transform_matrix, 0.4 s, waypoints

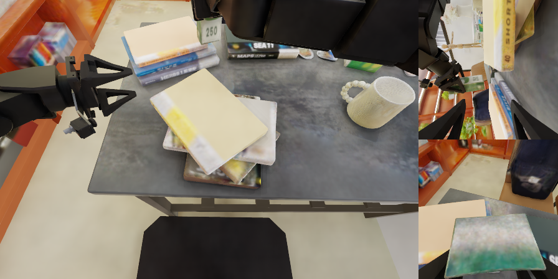R 696 34 158, 80 26 -54, 30 -95 -1, 54. L 495 196 103, 40 -89 -21, -8 19 -98, 56. Base. Camera 216 26 387, 47 0 -88, 1 -100 0
right matrix: 0.513 0.304 0.803 0.696 0.157 -0.953 0.260 0.034 0.844 -0.008 -0.536 0.158; gripper: 0.054
left matrix: -0.914 -0.085 0.397 0.495 -0.406 0.192 -0.894 0.196 -0.001 -0.978 -0.209 0.103; gripper: 0.056
base: 0.000 0.000 0.000

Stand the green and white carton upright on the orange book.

right matrix: 0.500 0.349 0.793 0.702 0.183 -0.937 0.297 0.079 0.846 -0.004 -0.533 0.158; gripper: 0.014
left matrix: -0.914 -0.085 0.397 0.495 -0.406 0.192 -0.894 0.196 -0.001 -0.978 -0.210 0.103; gripper: 0.055
base: 0.000 0.000 0.001
